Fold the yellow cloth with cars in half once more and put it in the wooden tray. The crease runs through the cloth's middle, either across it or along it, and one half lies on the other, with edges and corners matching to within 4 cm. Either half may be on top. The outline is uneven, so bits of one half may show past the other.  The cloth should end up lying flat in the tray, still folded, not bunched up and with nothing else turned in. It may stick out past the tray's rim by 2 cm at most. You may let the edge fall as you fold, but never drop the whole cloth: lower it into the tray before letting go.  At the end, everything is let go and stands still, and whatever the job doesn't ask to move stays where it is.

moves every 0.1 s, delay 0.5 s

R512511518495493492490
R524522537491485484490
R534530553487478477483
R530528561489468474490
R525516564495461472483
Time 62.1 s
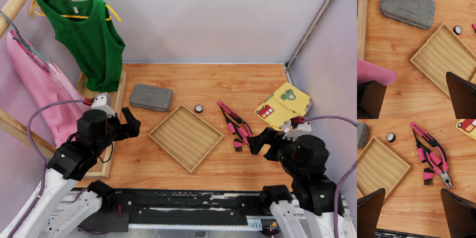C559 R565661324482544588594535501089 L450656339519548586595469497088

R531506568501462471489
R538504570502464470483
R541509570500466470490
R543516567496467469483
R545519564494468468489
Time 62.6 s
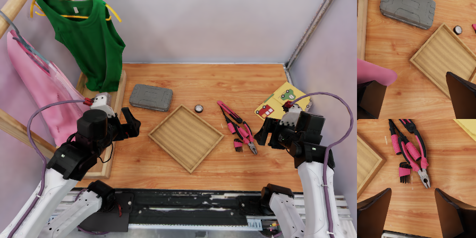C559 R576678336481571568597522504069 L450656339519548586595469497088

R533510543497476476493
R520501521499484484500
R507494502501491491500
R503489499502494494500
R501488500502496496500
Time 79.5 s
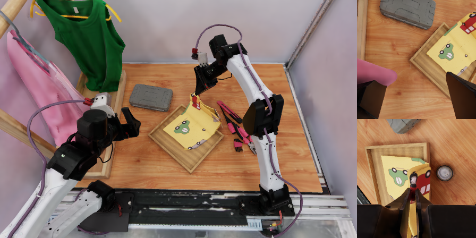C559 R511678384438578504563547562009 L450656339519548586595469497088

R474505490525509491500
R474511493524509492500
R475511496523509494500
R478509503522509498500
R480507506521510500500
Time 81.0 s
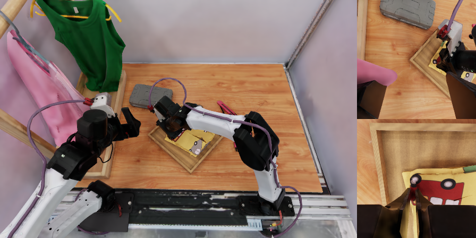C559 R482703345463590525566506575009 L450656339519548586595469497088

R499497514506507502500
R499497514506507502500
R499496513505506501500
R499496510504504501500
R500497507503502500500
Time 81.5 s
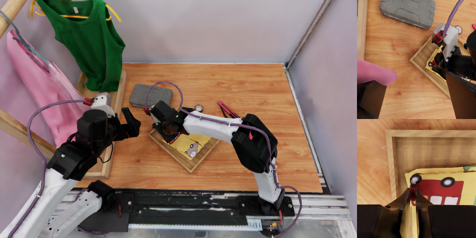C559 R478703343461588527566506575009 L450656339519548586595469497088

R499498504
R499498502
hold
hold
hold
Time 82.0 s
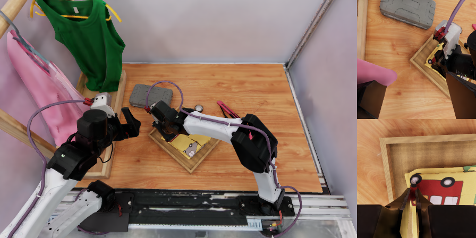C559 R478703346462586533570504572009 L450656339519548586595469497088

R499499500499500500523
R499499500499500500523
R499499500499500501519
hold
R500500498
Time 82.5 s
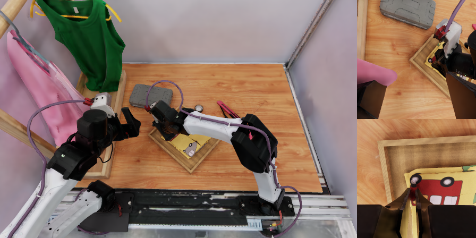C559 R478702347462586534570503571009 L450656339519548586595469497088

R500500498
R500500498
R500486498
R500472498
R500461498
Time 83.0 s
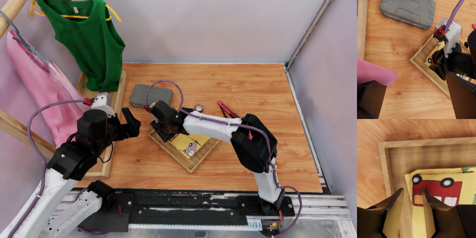C559 R478702347462586534570503571031 L450656339519548586595469497088

R501454499
R510455504
R518455509
R531454523
R541452535
R551452548
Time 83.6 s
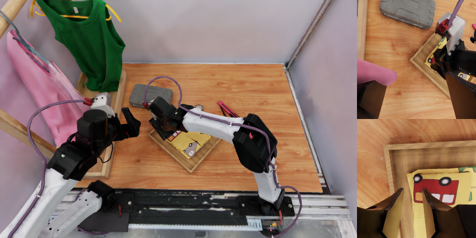C559 R477697347462586534570503571031 L450656339519548586595469497088

R557453555502497500500
R563458561501495500500
R567466566500494499500
R547487541498493497500
R527507514495492496500
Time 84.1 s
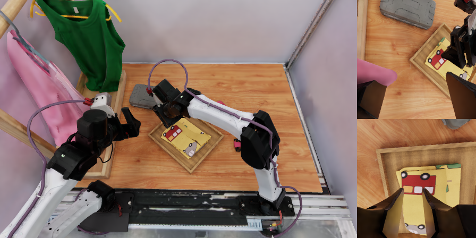C559 R483685357463587534573504569031 L450656339519548586595469497088

R508516488493491495500
R493510482494491498500
R494507487496493499500
R497506492497495499500
R499505495498497499500
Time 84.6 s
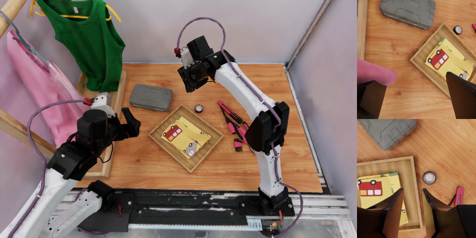C559 R506668386462583542576502565031 L450656339519548586595469497088

R499505497
R499504498
R499503499
R500502499
R500502499
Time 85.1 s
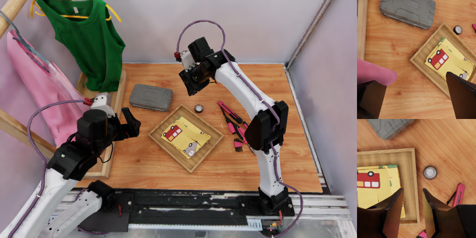C559 R507670383461585535571503570031 L450656339519548586595469497088

R501502500
hold
hold
hold
hold
hold
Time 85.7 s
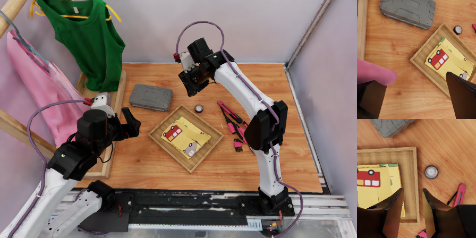C559 R506671382461586534570504571031 L450656339519548586595469497088

hold
hold
hold
hold
hold
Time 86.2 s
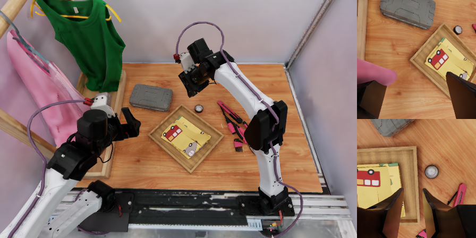C559 R506671382462586534570504571031 L450656339519548586595469497088

hold
hold
hold
hold
hold
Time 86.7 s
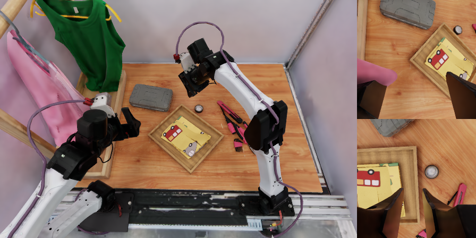C559 R506671382462586534570504571031 L450656339519548586595469497088

done
